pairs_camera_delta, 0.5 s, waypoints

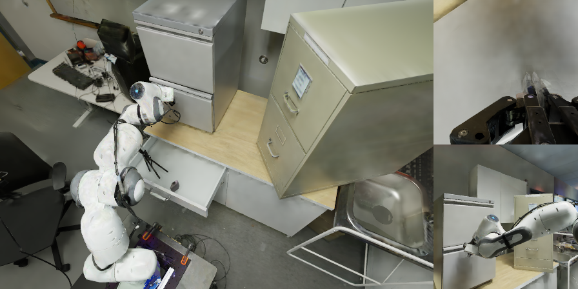R -251 -267 1203, 22 -15 96, -64 -76 2, 0. Camera 1116, 0 -57 -82

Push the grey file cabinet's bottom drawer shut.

position x=+9 y=-15 z=+13 rotation rx=-0.6 ry=+0.3 rz=-0.3
